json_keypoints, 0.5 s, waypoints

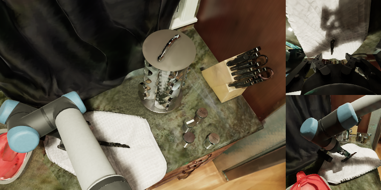R 428 284 90, -5 -69 -72, 100 -6 -1, 83. Camera 171 69 939, 46 0 -89, 0 -100 0
{"arm": {"points": [433.8, 367.0, 176.8, 376.6, 287.5, 90.3, 479.8, 281.3, 89.6]}}

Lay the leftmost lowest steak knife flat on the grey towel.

{"arm": {"points": [433.1, 355.2, 254.2, 376.9, 294.7, 152.6, 481.7, 288.6, 152.4]}}
